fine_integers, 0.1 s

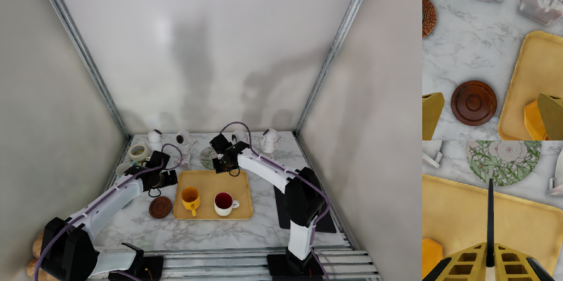R 366 -37 149, 39 17 -91, 25 -97 -7, 7. L 301 237 147, 46 11 -88, 26 -97 1, 92. Camera -116 -2 841, 69 1 -72, -1 -100 -2
36571,-3738,14935,-29325,-3445,-6294,690,30065,23696,14656,-29719,-3996,-7524,9178

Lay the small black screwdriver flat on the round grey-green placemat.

40519,-2784,13470,-28809,-3515,-8095,0,28610,22630,14752,-29455,-4608,-7350,9300
